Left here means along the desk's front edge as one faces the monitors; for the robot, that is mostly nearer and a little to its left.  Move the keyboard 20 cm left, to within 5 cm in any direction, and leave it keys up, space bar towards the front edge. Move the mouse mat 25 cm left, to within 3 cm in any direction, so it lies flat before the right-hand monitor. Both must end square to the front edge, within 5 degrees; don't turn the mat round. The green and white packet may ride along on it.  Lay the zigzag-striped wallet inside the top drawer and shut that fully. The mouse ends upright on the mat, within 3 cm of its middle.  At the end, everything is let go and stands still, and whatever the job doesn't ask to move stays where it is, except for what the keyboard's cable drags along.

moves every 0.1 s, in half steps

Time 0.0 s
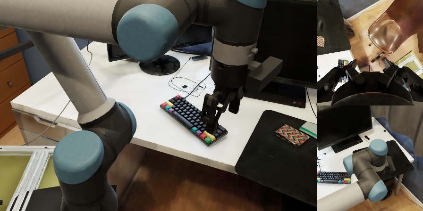C536 R531607380500600501434501425085

R501512521500494500500
R504526544500486500500
R507548582500474500500
R509564606500468500500
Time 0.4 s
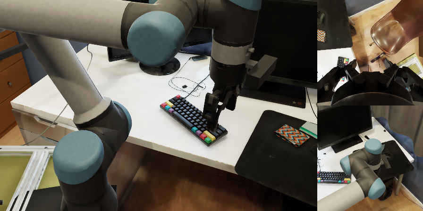C536 R532612390501600501442501418085

R508574623499462502500
R506576622499462502500
R506576622499462502500
R506576622500462503500
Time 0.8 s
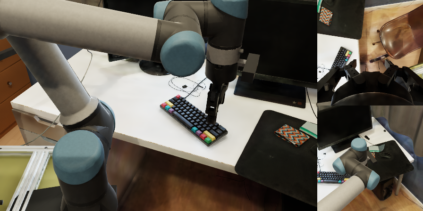C536 R534625412501600501464501407085

R506576622500462503500
R505576621499462502500
R505578621499462502500
R505578621499462502500
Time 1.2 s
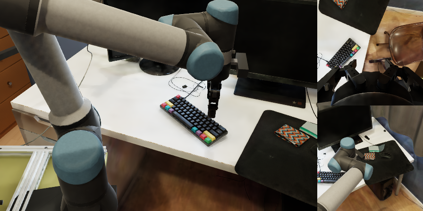C536 R536638435500600500488500401085

R506576622499462502500
R506574622500462500500
R506574622499462502500
R506574619499462502500
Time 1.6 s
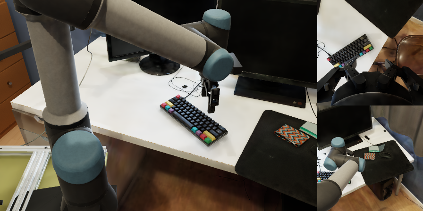C536 R537652457500600500512500401085

R506566609499466502500
R504560595500470500500
R503542564500480500500
R501530541499486502500
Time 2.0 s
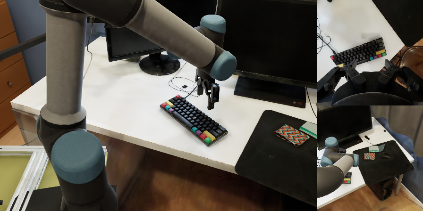C536 R539661473500600500528500404085

R499514517
R498508509
R497502500
R497502500
R496504499
R497504498
R498502499
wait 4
R514516495
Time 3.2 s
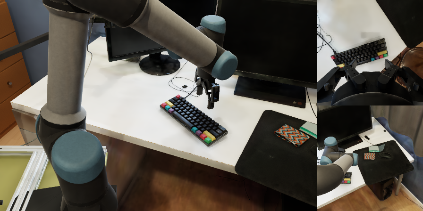C536 R539662475500600500530500405085

R528528494
R551552489
R568564487
R578574485
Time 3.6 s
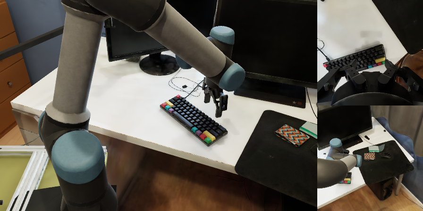C536 R548672473499600500530500405085

R580572486
R563570488
R545568492
R519564495
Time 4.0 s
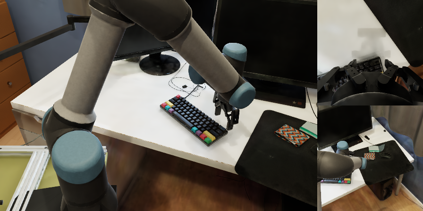C536 R558685471499600500530500405085

R507564498
R496552499
R492540501
R485520506
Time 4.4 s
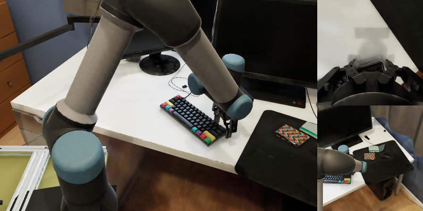C536 R557694471500600500530500405085

R479508511
R473500522500496500500
R469500529
R462498542501492498500
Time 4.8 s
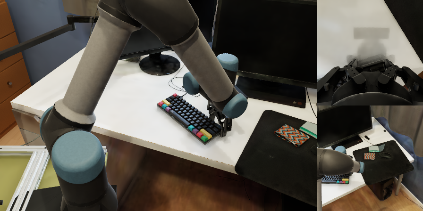C536 R553695475500600499532499405085

R456498550501490498500
R450498555500488500500
R451500556502490501500
R451500556502492501500
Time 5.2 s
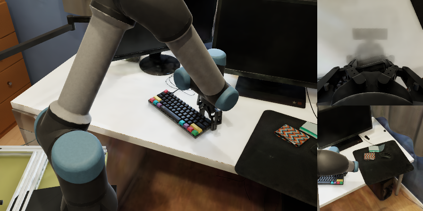C536 R544695484500600499538499408085

R451500556502490501500
R450498555500490500500
R450500555500490500500
R450500555500490500500
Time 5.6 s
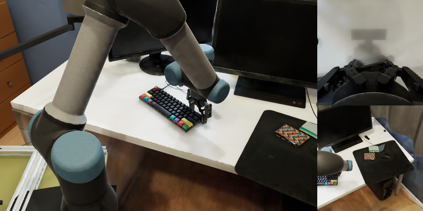C536 R536694494500600499544499410085

R451500556502490501500
R450500555502490501500
R450500555502490501500
R452500551500492500500
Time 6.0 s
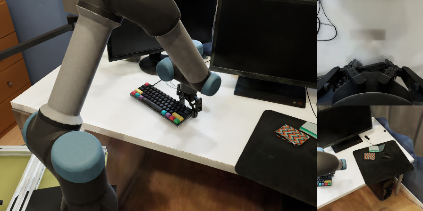C536 R527694503500600500549500413085

R457500548500492500500
R480500542500490500500
R500500538502486501500
R529500541502480501500
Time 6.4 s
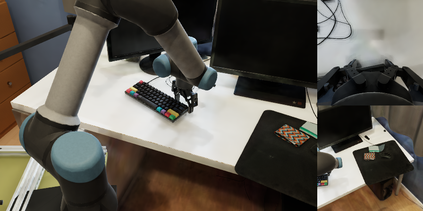C536 R524694510500600500556500417085

R544500542502476501500
R511500554504478498500
R471500563507484498500
R432500574511488496500
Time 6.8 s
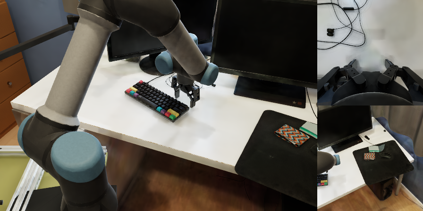C536 R524695520501600503566501424085

R428500576511490496500
R422500576512490494500
R422500576512492494500
R428500563509490495500
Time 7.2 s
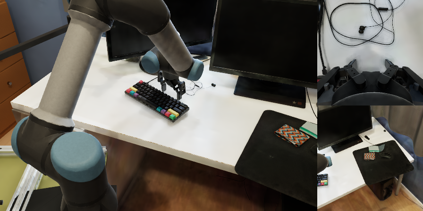C536 R510695534504599510570504429085

R433498549508490496500
R448498515504488498500
R459498491502488497500
R464500472500484497500
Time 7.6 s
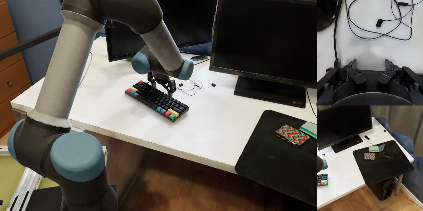C536 R501695536506599512575504434085

R461496472500480497500
R458496470500476497500
R458496470500474497500
R458498470500474497500
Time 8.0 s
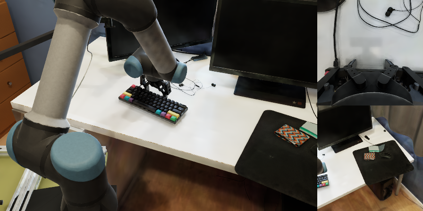C536 R494695530506599513584502446085

R458498470500476497500
R456496468500476497500
R456498468497476498500
R500500500500500500500
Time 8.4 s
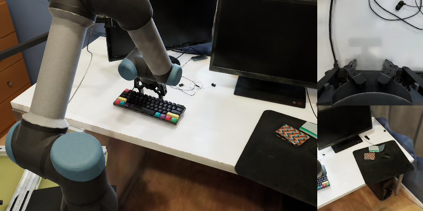C536 R488695526506599513590500457085

hold
R519498515502510501500
hold
hold
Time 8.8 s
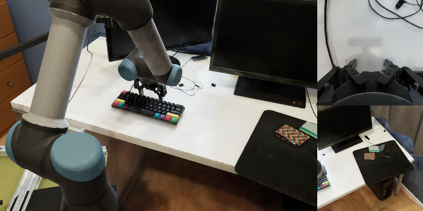C536 R490695526505599512589501455085

R500496503
R500496503
R502482507
R505468514503500500500
R502430504517504508500
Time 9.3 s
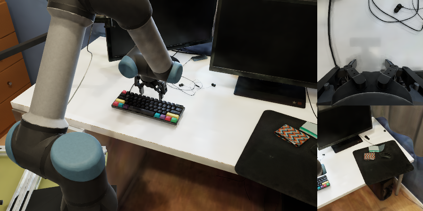C536 R490691527505599514589502454085

R498402493530510513500
R471412469526528515500
R445444454514544511500
R423470442504554511500
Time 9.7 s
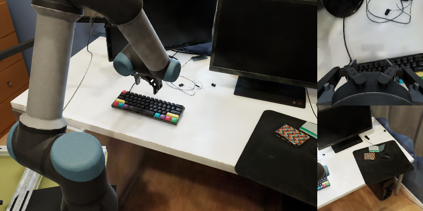C536 R483678521501597526578516439085

R422472441503556510500
R422474441501556511500
R420474440501558511500
R420474440501556511500
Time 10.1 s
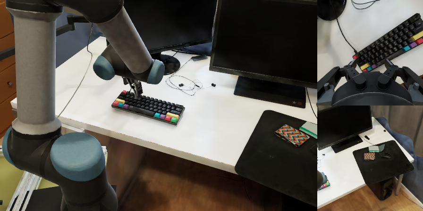C536 R468674510504596526550521416085

R420474440501556511500
R420476440503556510500
R420476440503556510500
R420476440501556511500
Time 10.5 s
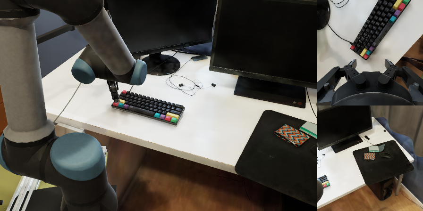C536 R454669499507597525515524404085

R420476440501556511500
R418476439501558511500
R420476437503556510500
R429478445503550510500
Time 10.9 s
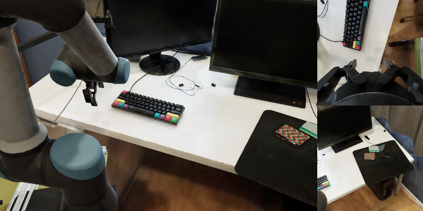C536 R439665488509597524479525406085

R439482452501544508500
R459488468499530507500
R472492478499520504500
R489498489500508500500
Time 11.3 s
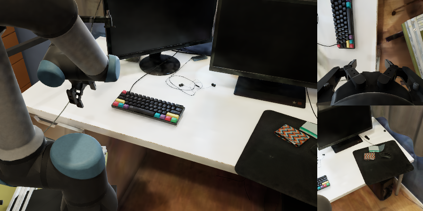C536 R431662483509597522461524411085

R495500493
hold
hold
hold
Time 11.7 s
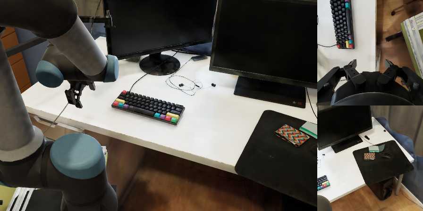C536 R431662482510597522460524412085

R495516496502500501489
R492532494503500500489
R486558489507500498470
R484570488508500496480
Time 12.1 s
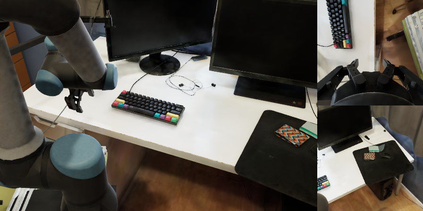C536 R429669481510596525460527412067

R481580485508500496461
R480578487508500496475
R481580485508502496461
R481578485508502496475
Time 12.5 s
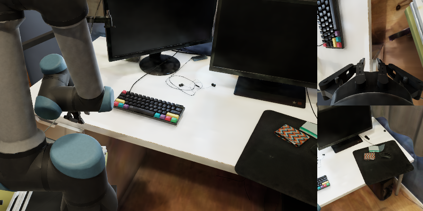C536 R426683479513594531461533414029

R484578488508500496465
R485576490508500496478
R490572500507500498484
R493568509
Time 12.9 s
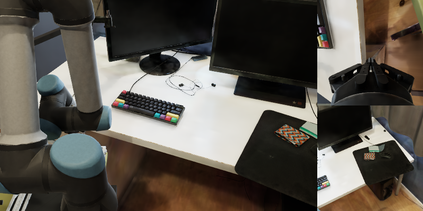C536 R423697478515592536461538416001

R496564515504500498500
R498562516
R497548513
R496536512
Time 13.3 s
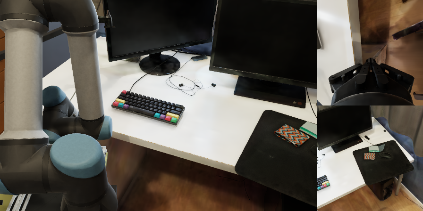C536 R423707481515592537461540417001

R497518508
R498508503
R496498505
R493496505
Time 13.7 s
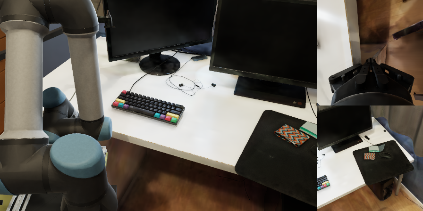C536 R422708481515592537461540417001

R492494507
R492494507
R494494508
R494494508
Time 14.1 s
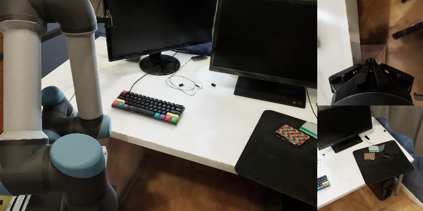C536 R422708481516592536461539417001

R494494508
R494494508
R494494508
R494496508
R494496508
R494494508
R492494504
R492494501
R489494494
R487494490
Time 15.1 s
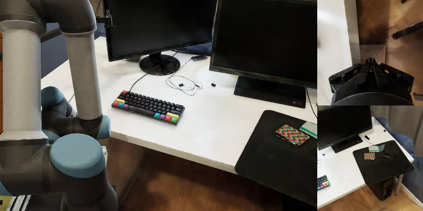C536 R421707480516592536461539417001

R484496485
R484496485
R484496485
R484496485
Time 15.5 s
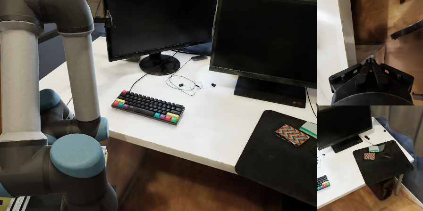C536 R420707476516592536461539417001

R484496482
R484498482
R482498484500498503499
R484498485
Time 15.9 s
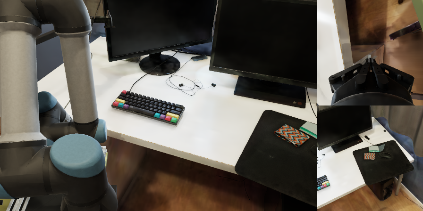C536 R418707472516592536461539417001

R484498482
R482498481
R491496485500498503499
R501494488498500503499
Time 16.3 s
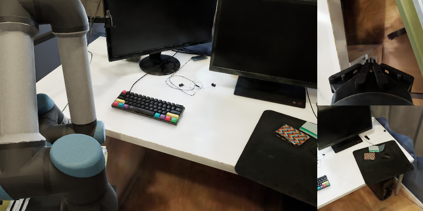C536 R417707469515592535461538416001

R511494509495498506499
R517496524493498509499
R521498542490498513499
R521500547487498513499
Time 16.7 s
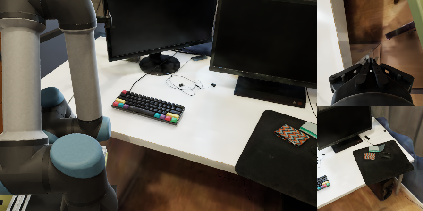C536 R420706473509595530460531414001

R517500544490498510499
R513498533494498508499
R506498518
R503498510
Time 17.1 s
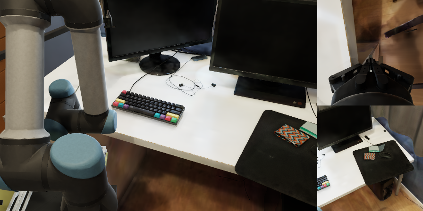C536 R422706478505597526460525412001

hold
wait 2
R491500508502500504499
R481500511502498507499
R472500513503498510499
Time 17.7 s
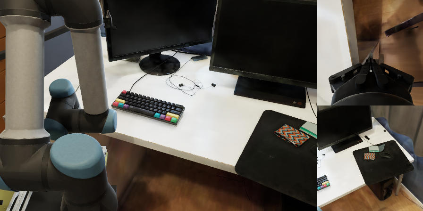C536 R420706479502596527459525412001

R467500513503496510499
R471502498500498510499
R479502481495498509499
R482502461480500512499
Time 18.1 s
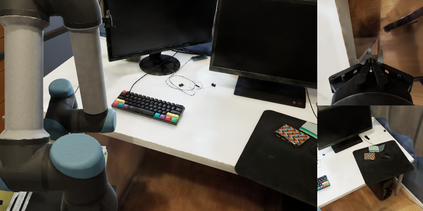C536 R415706478496597525459521411001

R479502453470500515499
R476500443458500518499
R476500440455500518499
R474498439454500520499
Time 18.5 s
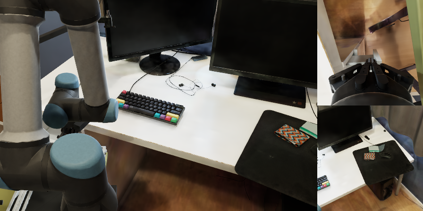C536 R411706468485599500458493409001

R473498441456500521499
R477498449464500517499
R482498458473500512499
R488500470482500506499
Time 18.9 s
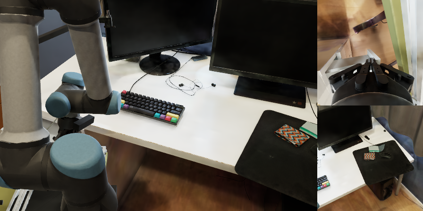C536 R407706458476594478460470414001

R490500477488500506499
R493500489493500505499
R497500495
hold
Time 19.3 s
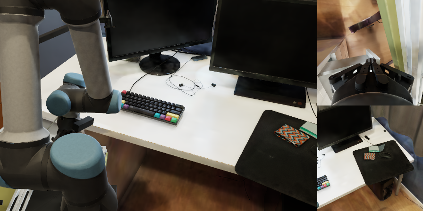C536 R406706457473593474461465415001

hold
hold
R503492505501500498499
R509482512505500497499
R514458521512500497499
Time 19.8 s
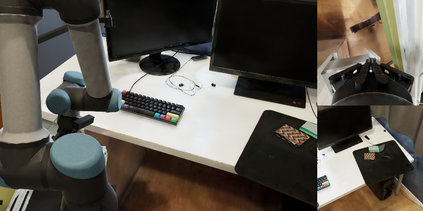C536 R407704458474594476461467414001

R517442526520502498499
R526424538530502498499
R532418543532502497499
R551414568540500491499
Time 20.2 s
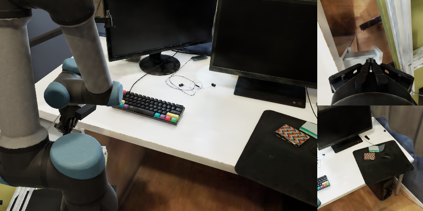C536 R412691465476597494459484410001

R566418585544498486499
R586426585542496482499
R596434572534494483499
R615448544521494486499
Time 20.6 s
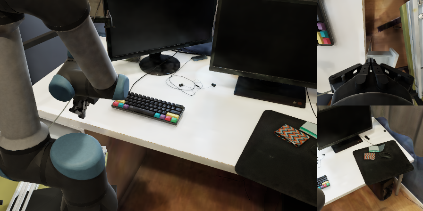C536 R427677479485597517462510408001

R629458527513496490499
R642466507505496494499
R644470501502496494499
R645472497502494494499
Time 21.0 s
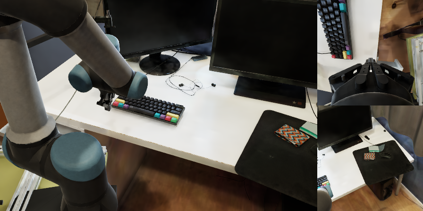C536 R453671481489597520465515408001

R645472497503496492499
R641476488506496492499
R640478480508496493499
R633482467512496491499
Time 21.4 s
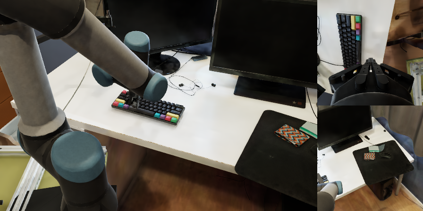C536 R479667478493597524468520407001

R629484459515496491499
R624490445519496489499
R621494437520496490499
R614500422523496490499
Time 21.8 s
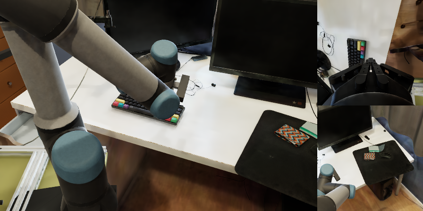C536 R502666468498594535472533410001

R609502415526498490499
R607504406530498488499
R605506402533498487499
R606508397533496487499
